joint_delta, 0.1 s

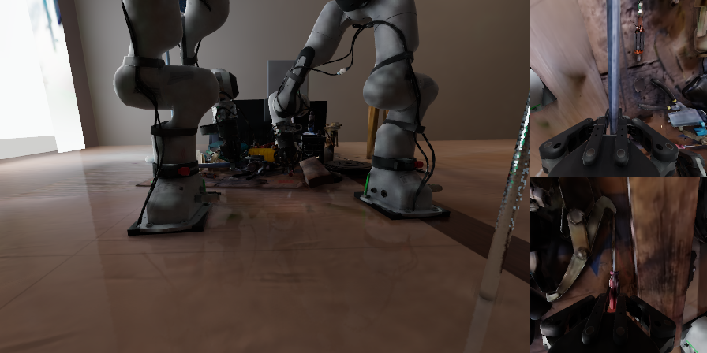R joints 20 13 16 -141 -10 140 65, 336 -85 25, -15 -18 -97, -33 -92 22, 16. L joints 1 -27 -36 -172 -45 142 -59, 243 170 80, -8 -14 -99, 90 -44 -1, 21. Camera -664 160 245, 97 -12 -23, -12 -99 0

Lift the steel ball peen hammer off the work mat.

R501377529460575435470484 L503373521513550378440480
